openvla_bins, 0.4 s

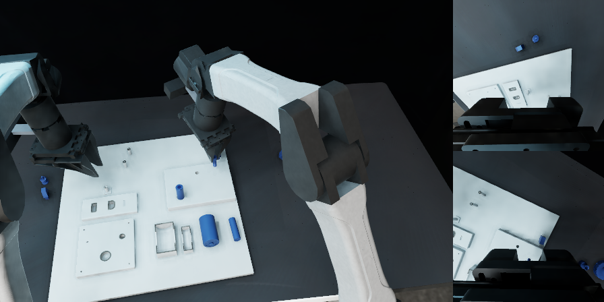R -28 13 820, -15 47 87, 82 -43 37, 10. L -270 34 777, 9 65 75, 7 -76 65, 27. Camera 707, 0 -65 -76

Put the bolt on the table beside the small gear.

164 126 133 133 139 147 0 128 128 128 128 128 128 91
